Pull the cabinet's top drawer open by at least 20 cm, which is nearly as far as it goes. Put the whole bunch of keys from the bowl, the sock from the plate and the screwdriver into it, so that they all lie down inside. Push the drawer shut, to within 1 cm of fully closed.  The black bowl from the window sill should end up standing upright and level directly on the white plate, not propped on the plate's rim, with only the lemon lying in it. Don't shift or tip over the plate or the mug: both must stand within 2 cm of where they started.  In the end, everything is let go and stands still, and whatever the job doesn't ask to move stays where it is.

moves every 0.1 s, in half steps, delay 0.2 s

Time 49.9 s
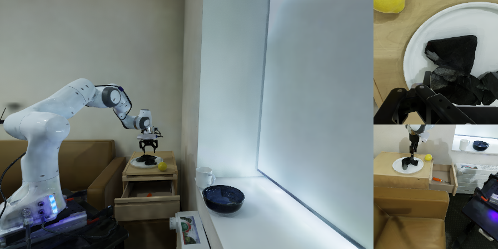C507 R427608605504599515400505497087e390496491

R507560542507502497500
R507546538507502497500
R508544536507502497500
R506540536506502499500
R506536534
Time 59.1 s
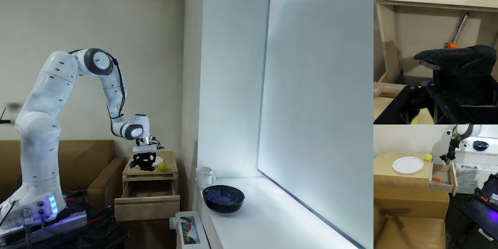C507 R437610530502599516402505480056e397458457

R520544548506496501490
R522536549508496499490
R522532549508496499490
R520530544506496499490
R520526544506494501490
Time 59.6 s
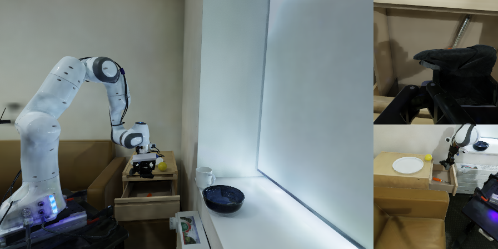C507 R436620530502599516402505480056e402465463

R520520544506494499490
R520518544506494499490
R520516544506496499490
R521518542506496499490
R521514542506496499490
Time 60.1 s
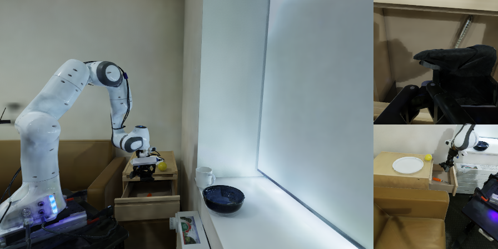C507 R436625530502599516402505480056e404468465

R519508542506496499490
R519504540506494499490
R519500540504494499490
R519498540504494499490
R519496540504496499490
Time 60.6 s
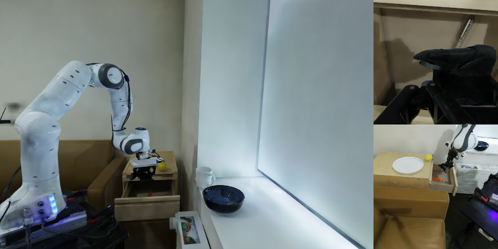C507 R436627530502599516402505480056e405470466

R516498535
R509500526
R503502515
R499500504
hold
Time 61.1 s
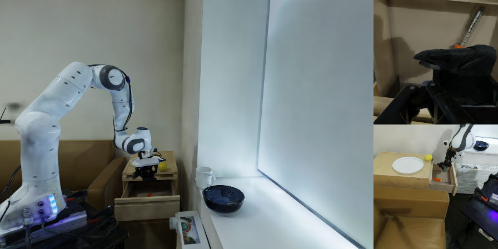C507 R439626535503598519403507478056e405472467

R497498495
R497496495
R499496496
R498496498
R498496498
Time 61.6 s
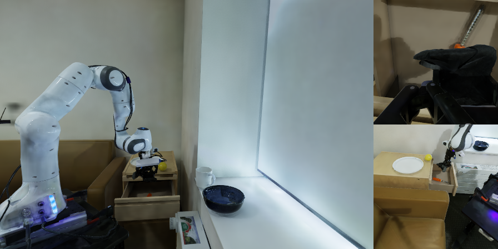C507 R439627536502598518402506479056e406472467

R498496498
R498496498
R498496498
R498496498
R498496498
R498496498
R498496498
R499496496
R499498496
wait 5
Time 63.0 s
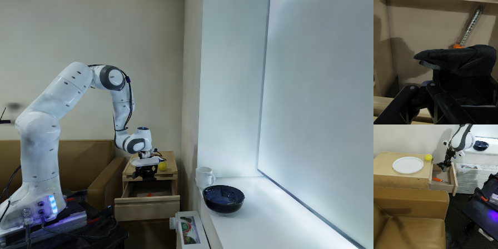C507 R439626535502598518403506479056e406473467

hold
R518524501
R536550503
R542562504
R553582510
R560594517
R555590522
R557596523
R557600523
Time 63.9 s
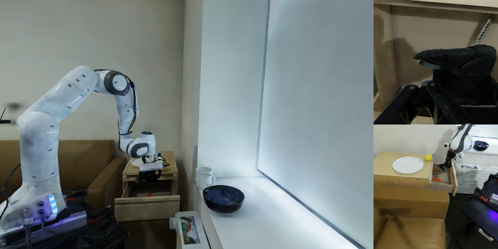C507 R446635533501599517402505479056e412479469

R551594521
R547602521
R541602520
R537600521
R529580520503496496490
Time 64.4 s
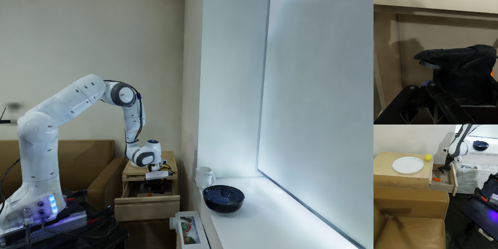C507 R453650534500599517402504480056e418493471

R523572516503496496490
R518564515503496496490
R514560513
R512556512
R510552512
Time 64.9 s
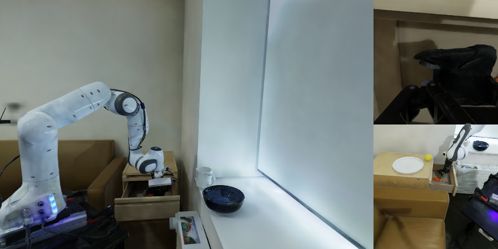C507 R456659535500599517402503479056e421502473

R510548510
R510546510
R511544508503498494490
R509544508503498494490
R509540508503498494490
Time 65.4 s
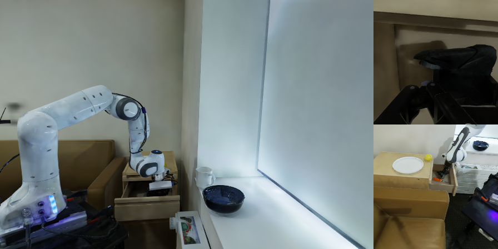C507 R456663536500599517402503479056e422506473

R509534506
R509528506
R507526505
R507524505
R505524505
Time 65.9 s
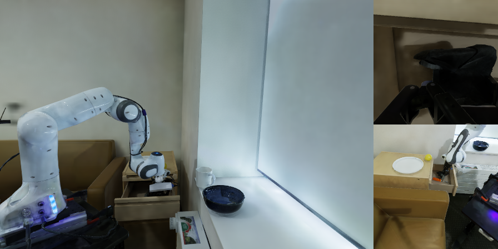C507 R457665536500598517402504479056e422509474

R506522503
R504518501
R504510501
hold
R502496500
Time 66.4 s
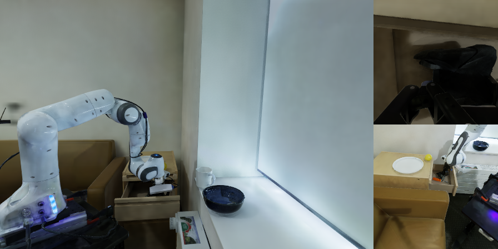C507 R457668536502598519403506477056e423511474

R500494500
R498496498
R496496497
R496496497
R496496497
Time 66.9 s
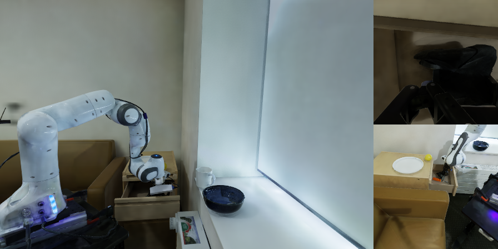C507 R458668537502598519403506478056e423512474

R496496497
R496496497
R496496497
R496496497
R496496497
R496496497
R496496497
R498496498
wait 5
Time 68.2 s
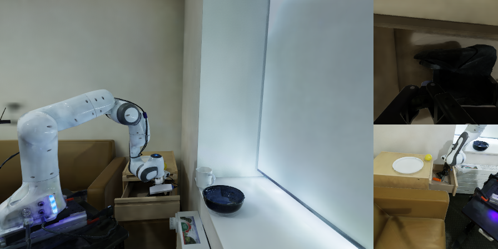C507 R457668536502598518403506478056e422511474

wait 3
R500500500500500502522
R500500500500500500522
R502498502500500500522
R502498502500500500515
R501472496500500500506
R500446490
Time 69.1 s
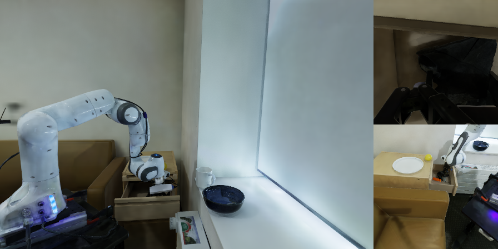C507 R457668536502598518403506478078e422509474

R497406481
R495372473
R492348466499512504500
R489334461497522506500
R486330463497528508500
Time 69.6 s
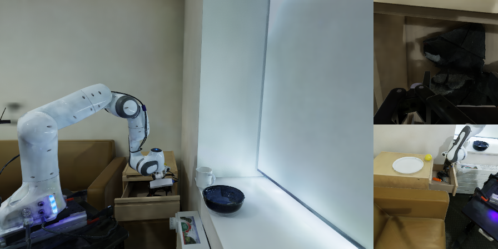C507 R459651535503598518402507481077e419495470

R482332464497532508500
R484334465497534506500
R486336465497534506500
R498342457497536506500
R509346451497538506500
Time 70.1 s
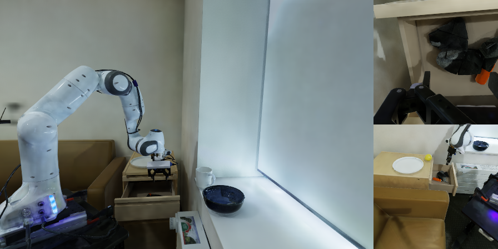C507 R459624531503599516400504499077e412474462

R530360436497542506500
R548372427497544506500
R554402426499538504500
R555426433499534504500
R554448439501530504500
